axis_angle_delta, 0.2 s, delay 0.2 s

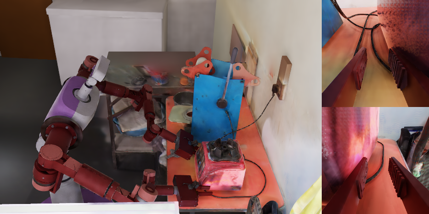R 753 -146 48, 97 18 -18, 19 -98 1, 29. L 742 107 55, 86 -6 -51, -8 -100 -1, 29. Base. Camera 563 -1321 1332, -3 82 -56, 100 3 0

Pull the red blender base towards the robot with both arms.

right position: -1.4 0.0 0.2; rotation: 0.17 -0.22 0.96 0.9; gripper: 3.0
left position: -1.3 -0.2 0.2; rotation: -0.65 -0.44 -0.62 0.4; gripper: 3.1
base: 0.0 0.0 0.0
